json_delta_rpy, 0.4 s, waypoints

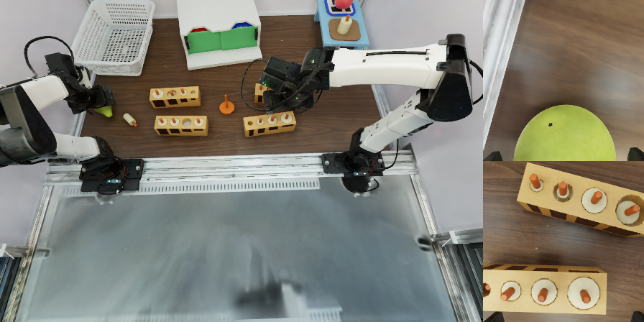R 158 -166 130, 40 6 -91, 16 -99 1, 89. L 247 474 48, 45 13 -88, 27 -96 0, 89. Camera -291 -23 746, 39 -1 -92, -3 -100 0

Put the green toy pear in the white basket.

{"right": {"position": {"x": 0.1, "y": -0.1, "z": 0.0}, "rotation": {"roll": 0.0, "pitch": -0.1, "yaw": 0.0}}, "left": {"position": {"x": 4.6, "y": 2.1, "z": -10.4}, "rotation": {"roll": 0.3, "pitch": -0.9, "yaw": 0.1}}}
